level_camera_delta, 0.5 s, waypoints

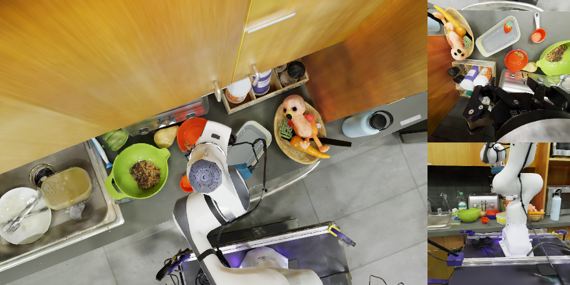R -8 1159 57, 3 96 29, -90 15 -40, 87. Camera 1446, 0 100 4, 100 0 0

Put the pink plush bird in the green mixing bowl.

R689533509493496497473
